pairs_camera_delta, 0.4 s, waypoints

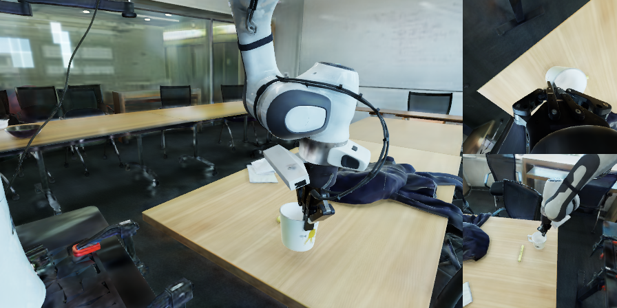R 173 158 634, -3 91 42, -23 -42 88, 6. Camera 451, 1 -96 -29

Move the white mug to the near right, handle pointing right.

position x=+28 y=+10 z=-54 rotation rx=+0.2 ry=+44.6 rz=+13.9 grip=-6
